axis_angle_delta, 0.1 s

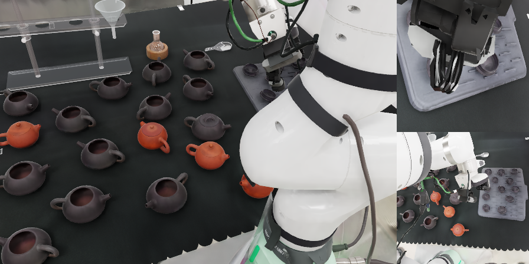R 391 -182 175, -28 -27 -92, 86 -49 -12, 67, tips -11 -85 261, -13 10 267, -38 -48 187, -55 -49 184, -73 -50 175. Camera -247 307 724, 66 -27 -70, -35 -94 4

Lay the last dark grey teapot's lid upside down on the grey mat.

position: 4.3 5.3 -0.6; rotation: -0.54 0.43 -0.72 19.2; gripper: 7.2; thumb: 0.0 0.0 0.0; index: 0.0 0.0 0.0
